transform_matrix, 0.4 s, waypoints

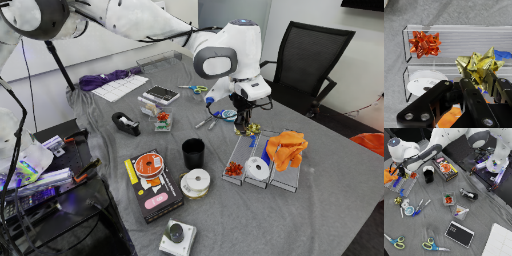R 674 -407 151, 7 -12 -99, 89 47 1, 24. Camera 258 -721 617, 40 63 -67, 82 -57 -5
matrix: -0.460 0.885 0.070 0.674 0.878 0.465 -0.115 -0.407 -0.135 0.008 -0.991 0.151; gripper: 0.024

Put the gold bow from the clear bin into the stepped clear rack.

matrix: -0.466 0.883 0.057 0.681 0.877 0.469 -0.106 -0.402 -0.120 0.000 -0.993 0.150; gripper: 0.000
